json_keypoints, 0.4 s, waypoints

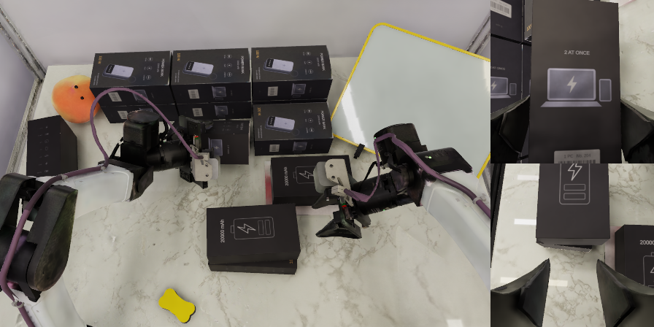R 239 -132 151, -8 84 -54, 100 8 -2, 50. L 444 89 75, 42 -81 -41, -72 -1 -70, 86. Camera -14 -11 850, 46 2 -89, 1 -100 -2
{"right": {"points": [248.7, -232.7, 215.6, 204.4, -134.7, 151.8, 274.4, -129.0, 150.7]}, "left": {"points": [393.8, 186.4, 124.7, 405.8, 88.3, 38.5, 481.6, 89.7, 112.4]}}

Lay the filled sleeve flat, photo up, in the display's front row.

{"right": {"points": [248.9, -232.7, 215.5, 204.4, -134.7, 151.9, 274.6, -128.9, 150.7]}, "left": {"points": [359.1, 201.3, 125.6, 374.9, 103.3, 39.7, 447.9, 104.9, 117.4]}}
